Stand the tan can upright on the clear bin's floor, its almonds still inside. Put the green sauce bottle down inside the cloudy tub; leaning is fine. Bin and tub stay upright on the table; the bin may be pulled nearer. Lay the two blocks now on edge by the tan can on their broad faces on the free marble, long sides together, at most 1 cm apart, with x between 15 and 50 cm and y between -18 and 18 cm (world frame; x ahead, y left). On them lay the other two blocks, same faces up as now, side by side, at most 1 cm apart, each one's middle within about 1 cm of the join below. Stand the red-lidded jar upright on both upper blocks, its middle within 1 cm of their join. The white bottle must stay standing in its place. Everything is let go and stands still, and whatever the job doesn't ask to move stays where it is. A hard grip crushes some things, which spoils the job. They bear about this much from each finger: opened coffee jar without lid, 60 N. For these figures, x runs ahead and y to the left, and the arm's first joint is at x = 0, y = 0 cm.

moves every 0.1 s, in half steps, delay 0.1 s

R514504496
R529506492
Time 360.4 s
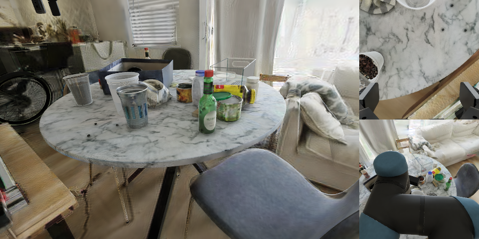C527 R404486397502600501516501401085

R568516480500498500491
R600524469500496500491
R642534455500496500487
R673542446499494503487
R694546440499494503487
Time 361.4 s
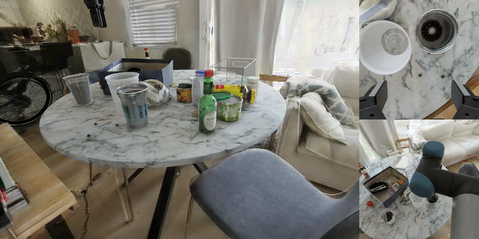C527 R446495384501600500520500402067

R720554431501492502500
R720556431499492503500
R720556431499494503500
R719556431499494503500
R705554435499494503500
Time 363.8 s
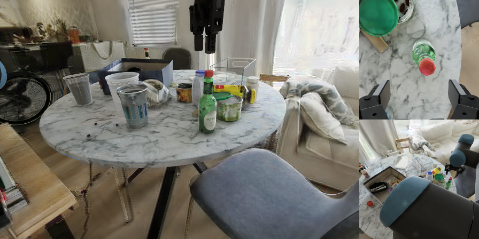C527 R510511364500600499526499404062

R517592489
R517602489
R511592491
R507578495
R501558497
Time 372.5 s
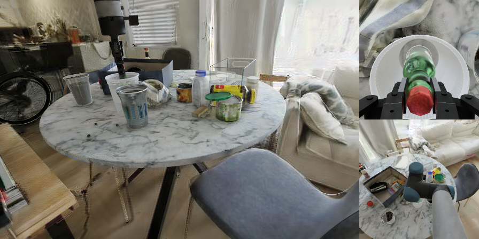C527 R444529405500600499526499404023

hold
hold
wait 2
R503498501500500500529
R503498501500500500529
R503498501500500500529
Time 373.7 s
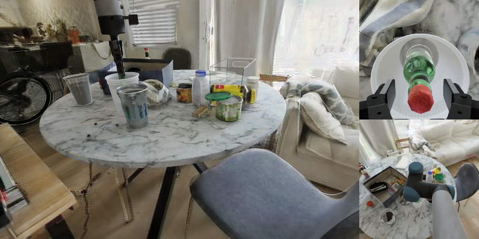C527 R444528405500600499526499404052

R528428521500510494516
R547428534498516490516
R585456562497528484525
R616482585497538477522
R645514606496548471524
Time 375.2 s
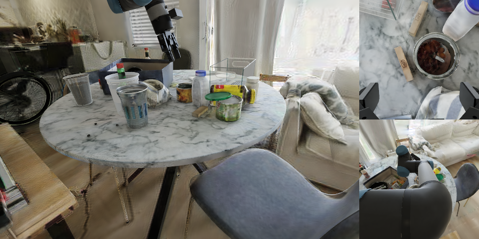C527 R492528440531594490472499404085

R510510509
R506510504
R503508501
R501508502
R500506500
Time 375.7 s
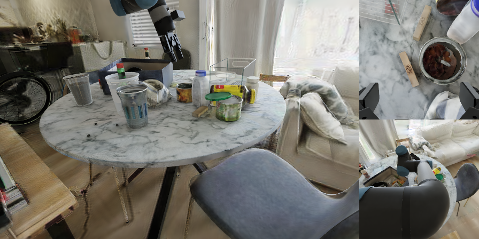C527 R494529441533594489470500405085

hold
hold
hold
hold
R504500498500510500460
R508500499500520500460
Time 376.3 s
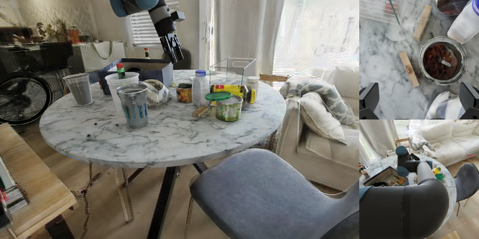C527 R494529441533594489470500405085

R522500500500546500460
R534500499500568500490
R547508498500590500460
R557514496500604500474
R556536489500596500490
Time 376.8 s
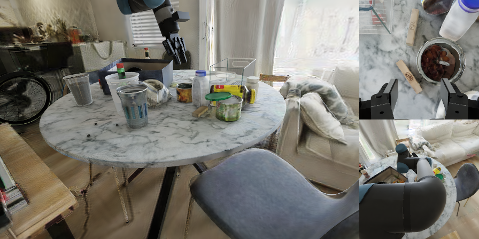C527 R498530441529594482446500416046

R553556482500584500491
R547584472500560500494
R542604465500538500500
R535610464500522500500
R528608464500512500500
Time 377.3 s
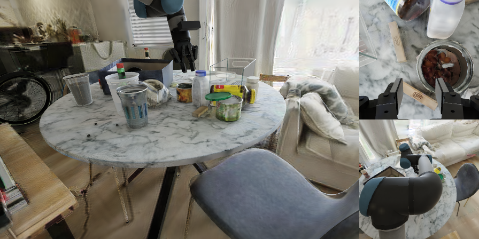C527 R505539439519594472418500442036

R522592469500506500500
R517576473
R510556478
R508540483
R503526488
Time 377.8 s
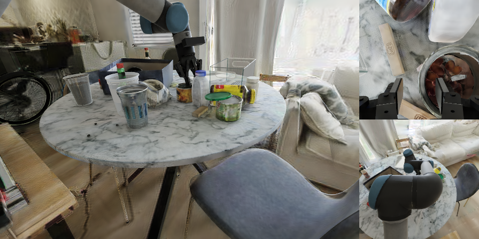C527 R508552435519594472416500445036

R503516492
R501510493
R500508496
R500506496
R500504496
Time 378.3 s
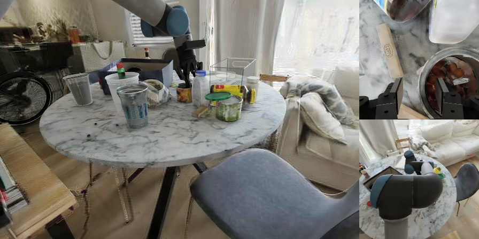C527 R509554434519594472416500446036

R500504496
R500502496
hold
hold
hold
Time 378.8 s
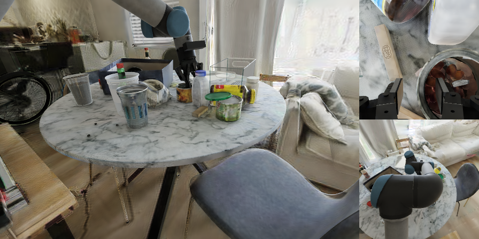C527 R509555433518594471416500446036

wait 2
R501498502500500500464
R501498502500500500464
R501498502500500500464
hold
R501498502500500500472
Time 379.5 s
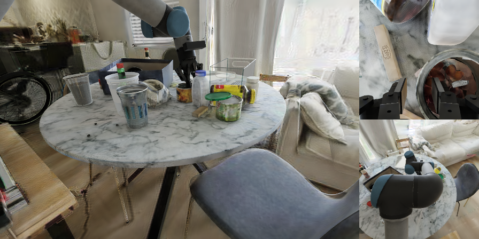C527 R509555433518594471416500446021

R501498502500500500487
R501492502500500500495
R500486500500500500495
R500462500500500500495
R501440502
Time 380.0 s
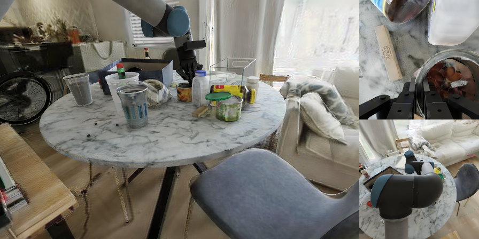C527 R509554433518594471416499446005

R506402504
R511372506
R520344511
R528326514
R540320518501494497495
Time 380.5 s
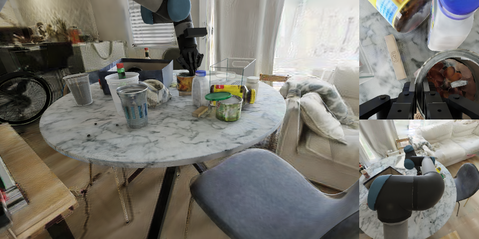C527 R510541434517594471416499446005

R551320522502488499495
R572340531502472499495
R590362538503460501495
R614404549503446501495
R635440558503436501495
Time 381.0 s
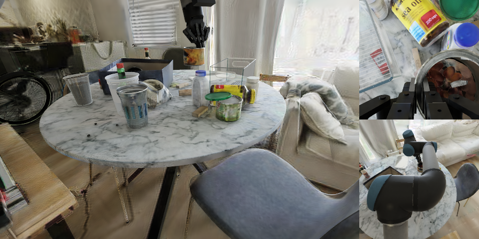C527 R519517438520594473422499438005

R651478564502428499495
R660506569502422499495
R654526565499426498495
R643540561499430498495
R614540549499444498495
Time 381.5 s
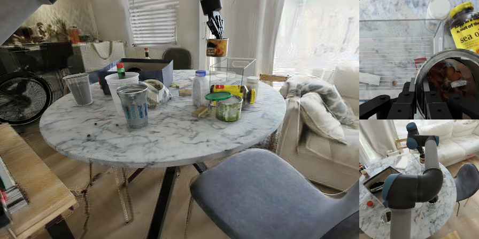C527 R541513448528594483449500414005

R590536538499456498495
R558526523499470498495
R536516513499482498495
R518510506499490498495
R509506501
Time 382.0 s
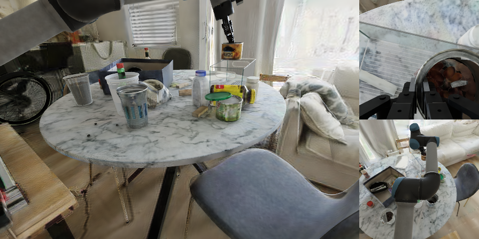C527 R554518454532594489469500405005

R504504500
R504502498
hold
hold
hold
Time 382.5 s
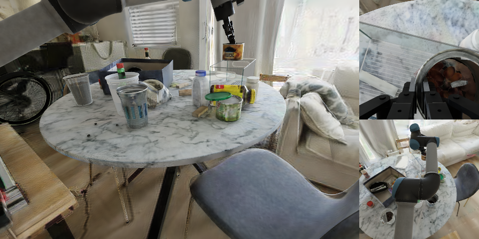C527 R554518454533594490471500404005

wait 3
R498512501
R498524501
R500556500
R500580500
R500608500
R500628500
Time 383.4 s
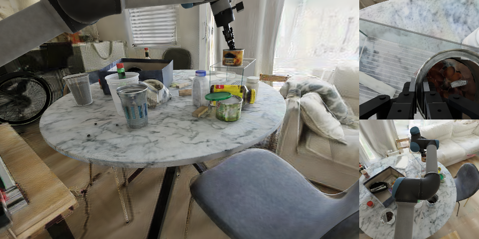C527 R555526454532594489471499404005

R499632498
R497628499
R497612499
R497596499
R497572499
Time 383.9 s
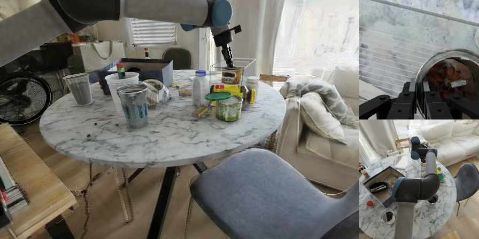C527 R555544454533594490471500404005

R498552501
R500534500
R500520500
R500512500
R498508501
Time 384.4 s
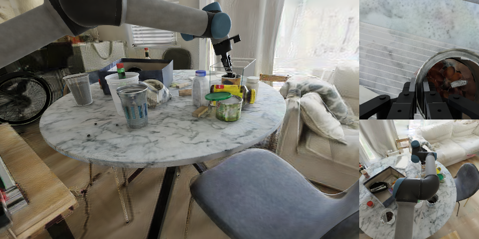C527 R555552454533594490471500404005

R497504499
hold
hold
hold
hold
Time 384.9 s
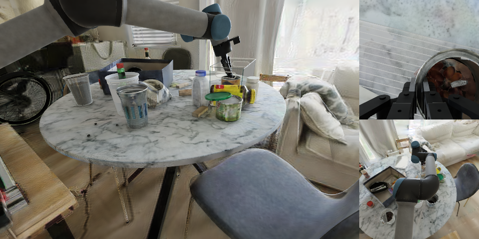C527 R554553454533594490471500404005

R501496502
R501496502
R501494502500502500521
R501494502500502500521
R501494502500500500521
R500496500500500500521
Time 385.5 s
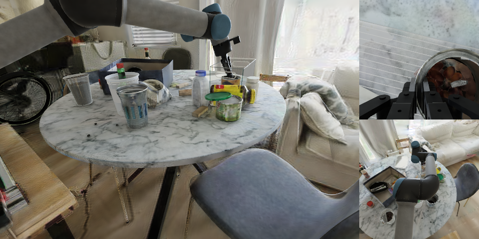C527 R555553454532594490470500405006

R500492500500500500519
R500484500
R500460500
R500436500
R500398500
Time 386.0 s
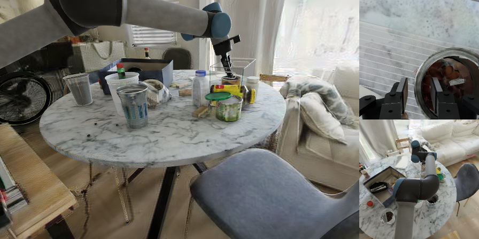C527 R554551454532594489470499405026

R500368500
R482354499498504496500
R464350496497508493500
R420372490492516486500
R383396485488522481500
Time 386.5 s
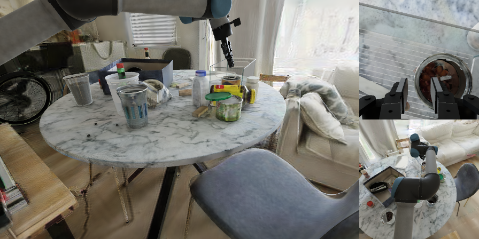C527 R553535453533594488468499405026

R341436478485530474500
R313466473482536468500
R299508472481540465500
R296540469481542460500
R318574466481538460500
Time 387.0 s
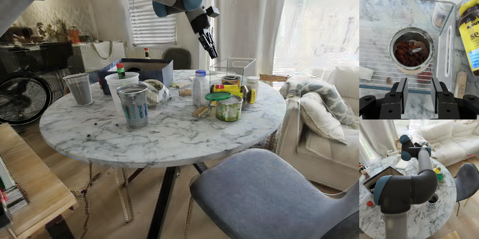C527 R530527451541587474453496412026

R345600463484536461500
R391608459487528469500
R430608458489522474500
R467588462493514483500
R490572467496508491500
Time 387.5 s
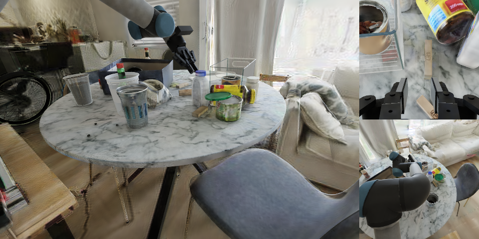C527 R510541445550577460438499421026

R499550477498504494500
R502532484
R502520488
R501512493
R500508494
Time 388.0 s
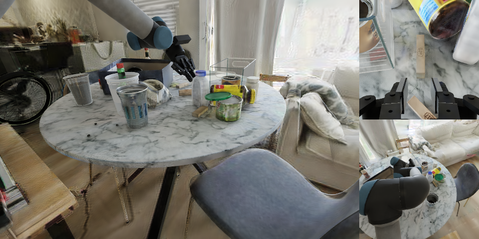C527 R509548442552574457436500423026

R500506496
R498504496
hold
hold
hold
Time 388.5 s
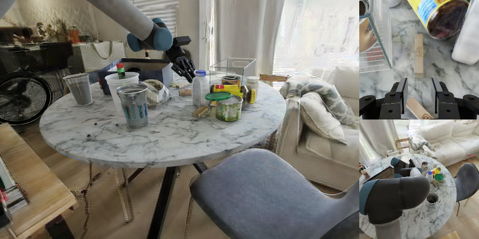C527 R509549442552574457436500423026

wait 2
R507506497
R514514492
R525530481
R537544474
R542554467
R548560464
